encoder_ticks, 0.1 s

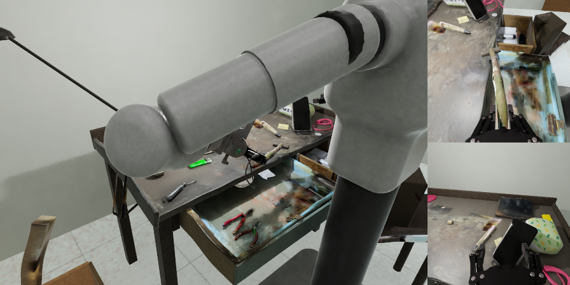R joints -41 11 32 -121 17 9 33, 360 -351 169, 94 21 -28, 22 -98 -1, 70. L joints -36 67 79 -116 -35 11 -25, 277 62 80, 9 -77 -63, -99 -14 2, 22. Camera -220 626 542, 70 -54 -48, -61 -79 0
1582,2175,2412,675,2246,2153,2427,70,1637,2810,2946,725,1645,2177,1766,22

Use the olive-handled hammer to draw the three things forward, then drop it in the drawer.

1582,2175,2412,675,2246,2153,2427,70,1670,2838,2988,679,1715,2138,1751,0
